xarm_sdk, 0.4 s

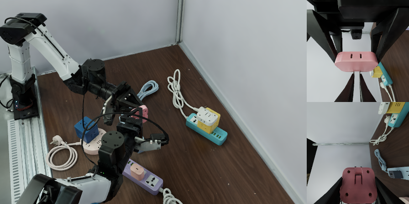R 353 -11 203, 65 76 -3, -2 -1 -100, 64. L 372 27 203, 61 -79 -3, -3 2 -100, 13. Camera 185 -572 896, 24 64 -73, 94 -35 0
right.set_servo_cartesian([353.0, -10.8, 203.4, -91.4, 0.6, -40.2])
right.set_gripper_position(582)
left.set_servo_cartesian([372.1, 26.7, 202.8, -91.9, -0.8, -142.2])
left.set_gripper_position(121)

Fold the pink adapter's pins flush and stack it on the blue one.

right.set_servo_cartesian([283.8, -17.7, 203.7, -91.6, 0.4, -16.2])
right.set_gripper_position(211)
left.set_servo_cartesian([305.3, 25.6, 204.8, -91.8, -0.5, -167.2])
left.set_gripper_position(0)
